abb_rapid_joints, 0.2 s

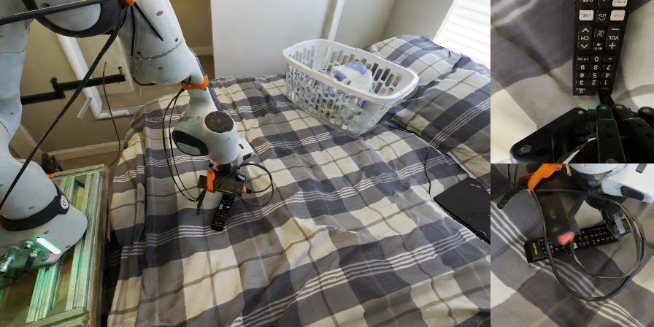R joints -2 33 12 -135 44 175 -95, 495 57 84, 11 18 -98, -85 52 0, 0. Camera 340 -493 779, 26 66 -71, 94 -33 3
MoveAbsJ [-2.5,33.0,11.6,-135.2,44.0,174.8,-94.7], vmax, fine, tool0;
g_MoveTo 0.0;

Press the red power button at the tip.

MoveAbsJ [3.3,28.9,6.1,-136.6,41.5,171.6,-90.5], vmax, fine, tool0;
g_MoveTo 40.0;
